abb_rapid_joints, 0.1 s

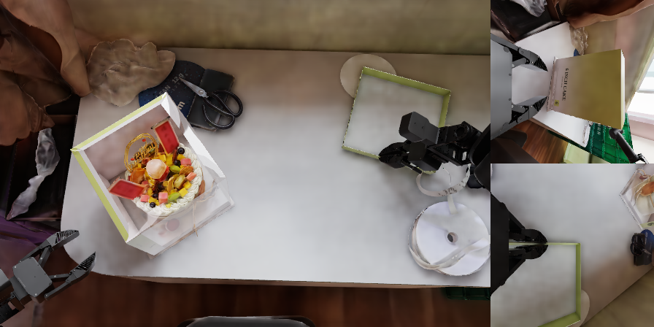R joints 74 -120 -36 -80 -56 0 42, 477 -357 25, 15 46 -88, 95 -32 0, 2. L joints 37 18 38 -111 17 -1 -73, 277 347 66, 63 -70 -34, -74 -67 0, 61. Camera 164 -3 992, 30 -1 -95, -2 -100 0
T_ROB_R: MoveAbsJ [74.0,-119.8,-36.2,-80.4,-56.4,0.1,41.7], vmax, fine, tool0;
T_ROB_R: g_MoveTo 1.9;
T_ROB_L: MoveAbsJ [37.3,18.2,38.0,-111.0,16.9,-0.7,-72.6], vmax, fine, tool0;
T_ROB_L: g_MoveTo 60.8;

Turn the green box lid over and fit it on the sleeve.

T_ROB_R: MoveAbsJ [73.5,-119.3,-36.1,-81.4,-56.0,0.3,41.1], vmax, fine, tool0;
T_ROB_R: g_MoveTo 0.0;
T_ROB_L: g_MoveTo 60.4;
